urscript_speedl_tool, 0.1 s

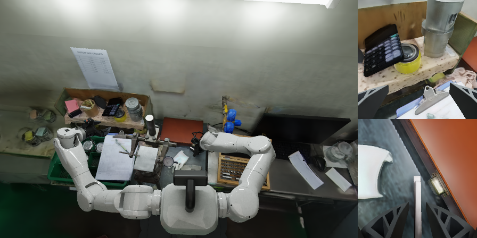R 114 1310 577, -29 94 19, 56 1 83, 23. L -461 1055 631, 43 60 68, 85 -2 -52, 90. Camera 1348, 0 84 54, 100 0 0

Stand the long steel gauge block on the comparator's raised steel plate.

speedl(in_tool([-0.006, 0.002, 0.020, 0.00, 0.00, 0.00]), a=5) # right
rq_move(200) # right
speedl(in_tool([0.000, 0.000, 0.000, 0.00, 0.00, 0.00]), a=5) # left
rq_move(0) # left
